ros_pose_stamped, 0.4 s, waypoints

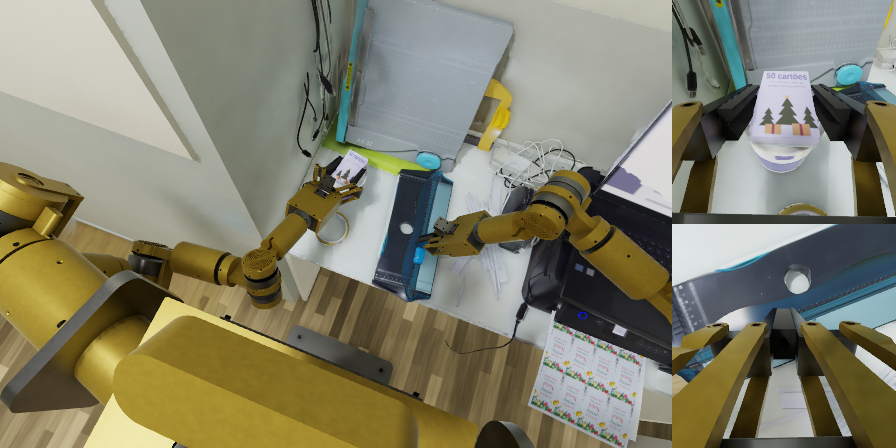R 397 -110 48, 11 36 -93, 96 -27 1, 0. L 488 118 117, 89 -16 -43, -17 -99 1, 53. Camera 18 -27 989, 34 13 -93, 36 -93 0
right_pose: {position: {x: 0.3966, y: -0.1105, z: 0.0477}, orientation: {x: -0.780, y: -0.595, z: -0.155, w: 0.114}}
right_gripper: {position: 0.0000}
left_pose: {position: {x: 0.4882, y: 0.1176, z: 0.1175}, orientation: {x: 0.843, y: -0.071, z: 0.531, w: 0.048}}
left_gripper: {position: 0.0532}

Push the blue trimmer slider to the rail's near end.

right_pose: {position: {x: 0.3704, y: -0.1132, z: 0.0472}, orientation: {x: -0.781, y: -0.594, z: -0.154, w: 0.115}}
left_pose: {position: {x: 0.4881, y: 0.1175, z: 0.1160}, orientation: {x: 0.843, y: -0.072, z: 0.532, w: 0.046}}
left_gripper: {position: 0.0129}
